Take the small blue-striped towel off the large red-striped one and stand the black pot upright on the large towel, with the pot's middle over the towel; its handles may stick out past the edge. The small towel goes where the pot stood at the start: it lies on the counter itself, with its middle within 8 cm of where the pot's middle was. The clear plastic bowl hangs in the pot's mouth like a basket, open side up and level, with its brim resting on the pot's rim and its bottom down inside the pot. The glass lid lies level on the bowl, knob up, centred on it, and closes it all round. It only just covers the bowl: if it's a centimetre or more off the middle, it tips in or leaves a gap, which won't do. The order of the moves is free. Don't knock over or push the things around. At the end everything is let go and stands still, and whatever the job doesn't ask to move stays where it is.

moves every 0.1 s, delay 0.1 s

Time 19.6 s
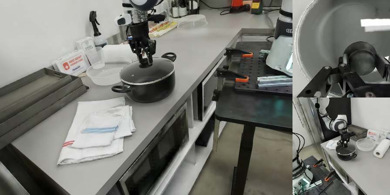C533 R488584449500600500576500435046e562435419

R501499500500500500460
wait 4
R501488500
R501476500
R508456509
R516437518
R533441539
R550453555
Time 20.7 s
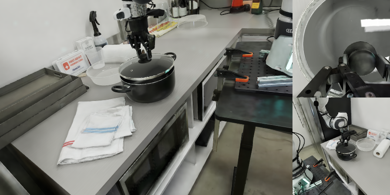C533 R488577452499600499576500435046e566433419

R563474565
R568490568
R567499566
R561501564
R556501564
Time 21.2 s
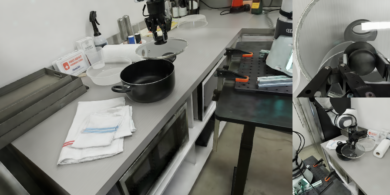C533 R510572479500600499575499434046e577428425

R553501565
R551504567
R549506570
R544517570
R540528569
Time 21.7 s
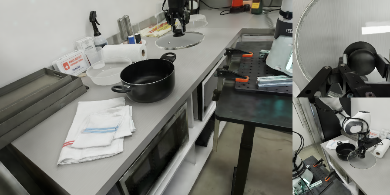C533 R533574503500600499576499434046e581430433

R526543552
R513555537
R499556521
R490553512
R487543509
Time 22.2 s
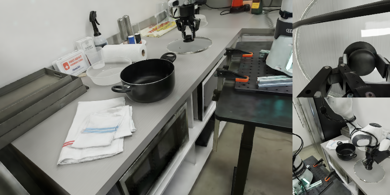C533 R546591517501600499575499434046e577440447

R488533510
R491524511
R493518511
R494514510
R493512509
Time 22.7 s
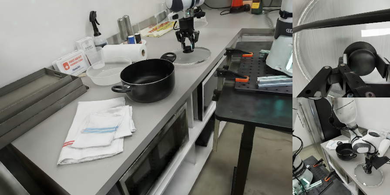C533 R544604517501600498576498435046e572449454

R493509508
R493507508
R493503508
R494500508
R494498507
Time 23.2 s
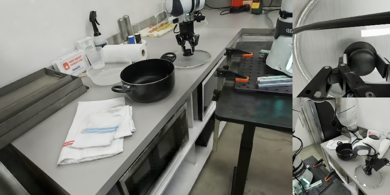C533 R544609517501600499576498435046e571452456

R494498506
R494498506
R494498506
R495498505
R497498503
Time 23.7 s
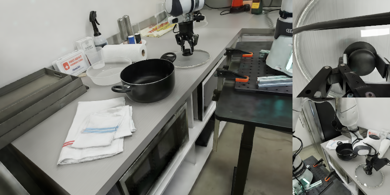C533 R543608518500600499576499435046e571452457

R499499502
hold
hold
hold
hold
R500500499500500500515
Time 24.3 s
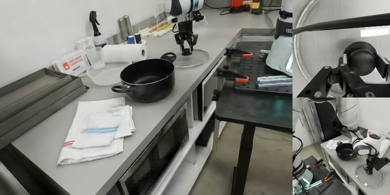C533 R542608519500600500576500435046e571452457

R500499499500500500515
R500499499500500500515
R501499499500500500509
R502489497
R502478496
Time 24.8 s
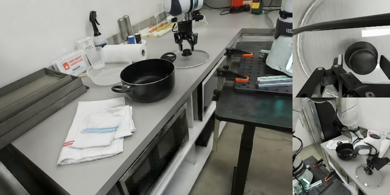C533 R542608520500600500576500435061e571451456

R502455496
R505435493
R503422479
R501416465498500497500
R494434438498501496500
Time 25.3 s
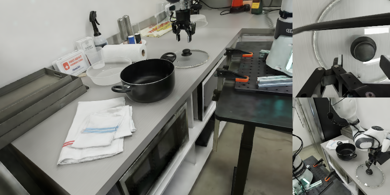C533 R539591522497600502576503435061e575443450

R488455418498501496500
R484478404498501496500
R484492400498501496500
R484498403499502497500
R482498407501502498500
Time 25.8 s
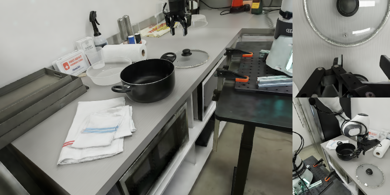C533 R531577499498600499577501436061e581430433

R482498410502502498500
R481496412502502498500
R480496413
R479496414
R479498416
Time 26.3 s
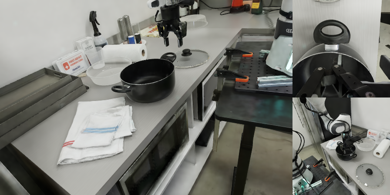C533 R519578462500600498577499436061e581425421

R480500418
R484505431
R488510443
R494515464
R498520479
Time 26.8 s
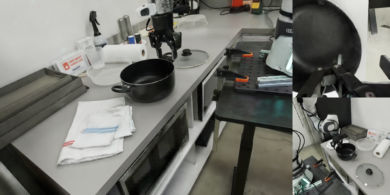C533 R510578434500600498577499436061e580425414

R501518491
R503515496
R502510498
R502506498
R501505498
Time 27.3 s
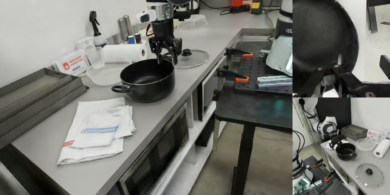C533 R510582430500600498576499435061e576426414

R501504498
R501504498
R501504499
R501503500
R501501501
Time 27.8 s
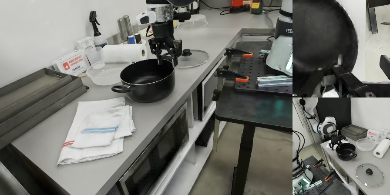C533 R510583430500600500576500435061e576426414

hold
hold
hold
hold
hold
R501510500500499500477
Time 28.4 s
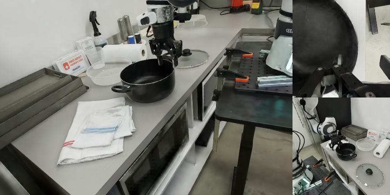C533 R510583430501600500575500434061e575427414

R502522501500499500477
R502534501500500500480
R503543500500500500490
R502542500
R500537500
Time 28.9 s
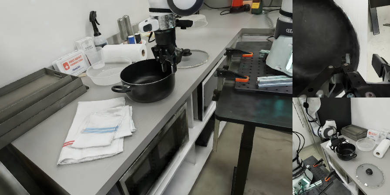C533 R511591430500600500576501435038e569430416

R497529501
R495522502
R494514502
R495509501
R495505501
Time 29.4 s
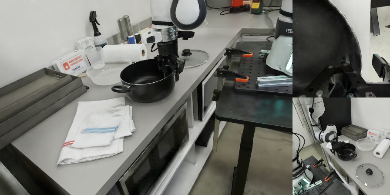C533 R512599430500600500576500435038e561436418

R496503501
R497502501
R497502501
R498502501
R499502500
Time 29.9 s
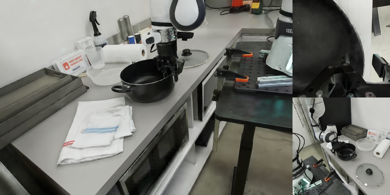C533 R511600430500600500576500435038e560436419

hold
hold
hold
hold
hold
R500499500500500500462
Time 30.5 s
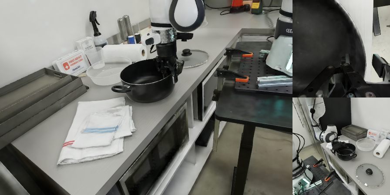C533 R511601430500600500576500435038e559437419

R500499500500500500462
R500499500500500500464
R500499500500500500474
R500499500500500500483
R500499500500500500492
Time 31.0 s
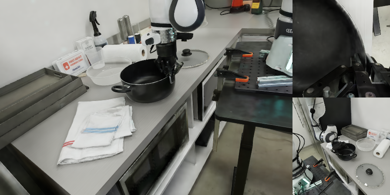C533 R511601430500600500576500435006e559437419

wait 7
R501490501
R501480501
R501460501501500501496
R502442500502500502497
R515429514503500503497
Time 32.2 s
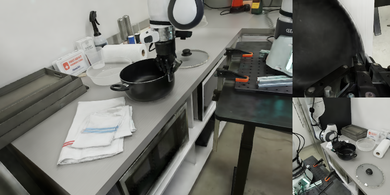C533 R510598430500600500576500435004e563435418

R524420528503499505497
R540432547503499505496
R552448562502498504496
R560466570501498504496
R561478572501498503496
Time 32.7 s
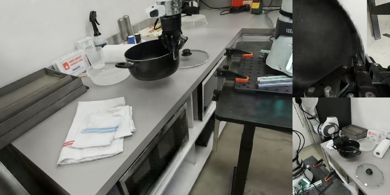C533 R520580445499600503574503433004e582424416

R557484570500498503496
R553486569500497504496
R549486570500497504496
R548485571501497505496
R546485574501497504496
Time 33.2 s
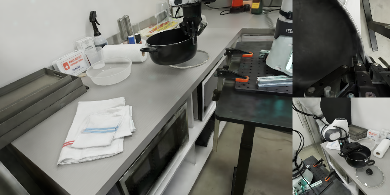C533 R545579471500600502574502433004e591423421

R545485577501497504496
R544487579501497504496
R544490581502497503496
R545492583502497503496
R545494583501497502496
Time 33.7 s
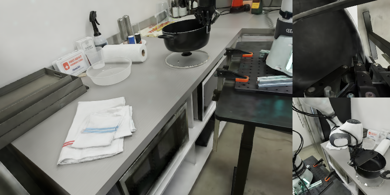C533 R566577497498600502574503433004e594424428

R546495584501497503496
R546495586501497503496
R546495586501497503496
R546495587501497503496
R545498586501497503496
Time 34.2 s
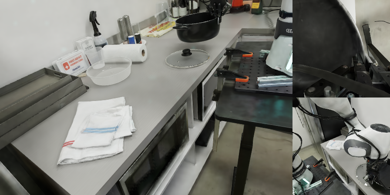C533 R587577524499600502574502433004e594430441

R544501586501497503496
R535514576501497504496
R527525567501497504496
R512535549501497505496
R501541535501497505496e514536538
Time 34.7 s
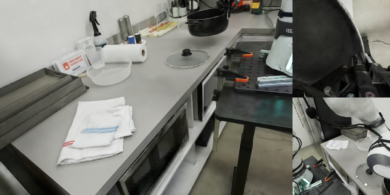C533 R607581548500600502574501433004e596441457

R492538523501497505496e516529529
R490532519503497505496
R493522518504498504496
R494515517504498503496
R494510517504498503496
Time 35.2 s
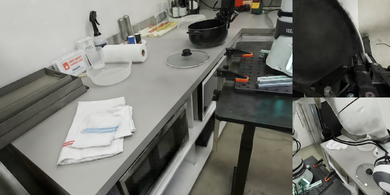C533 R607596551499600500574501433004e598451467

R494507516504498503496e516508507
R494505515504498503497e518506506
R496506512504498503497
R497504511503499502497
R496502510503500502497
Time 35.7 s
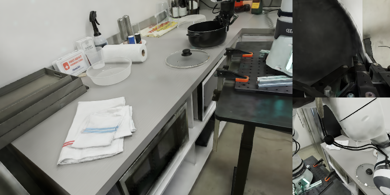C533 R607600553498600501576502434004e601454469

R495501510503500502497
R494500509503500502497
R494500509503500502497
R495500509502500502497
R496499508
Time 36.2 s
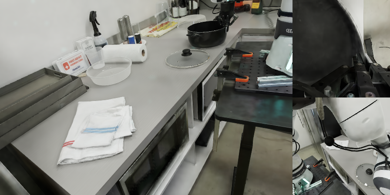C533 R606601553498600502575503434004e602454470

R498498507
R499498505
R499498503
R499498501
R500498500
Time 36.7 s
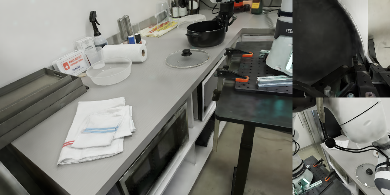C533 R606601555496600503575505434004e603455470

R500498499
R500498499
R500498499
R500498499500499500540
R500498499500499500540
R500498498500499500540
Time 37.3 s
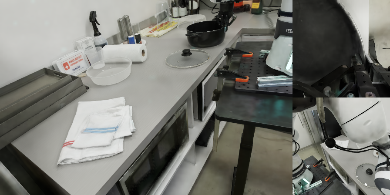C533 R605600556496600504575505434010e603455470

R501503493499499500532
R501496490498499500523e508493496
R501486489498499500515e509487491
R500461489498500500506
R499440488
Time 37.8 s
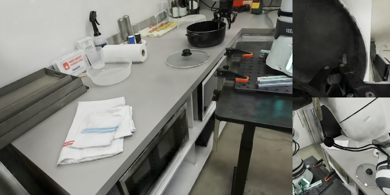C533 R605597558496600505577506436047e604452468

R482436469497507500500
R467442449496513500500
R452465430496520500500
R444485418495525500500
R443499415496529499500
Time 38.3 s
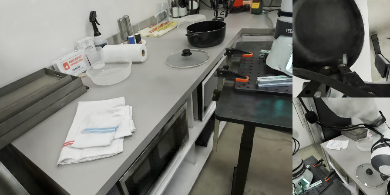C533 R595577549495600505569507428047e602439456

R445505418498531499500
R448506421499531499500
R449505424500532499500
R450503426500532499500
R450501428500532499500
